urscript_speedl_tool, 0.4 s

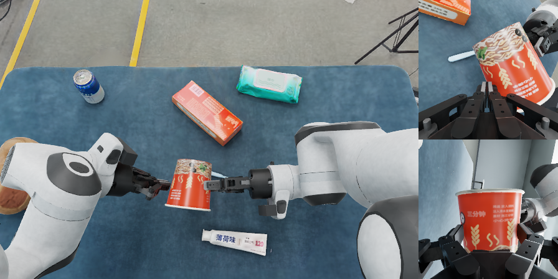R 0 721 177, -100 -1 -6, 2 -99 -17, 76. L -110 713 179, 67 74 7, 61 -49 -62, 1. Camera 859, 1 92 39, 100 -1 0

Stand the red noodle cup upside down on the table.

speedl(in_tool([0.024, 0.010, 0.146, 0.03, 0.27, -1.11]), a=5) # right
rq_move(27) # right
speedl(in_tool([-0.096, -0.054, -0.099, 0.02, 0.03, -0.05]), a=5) # left
rq_move(254) # left
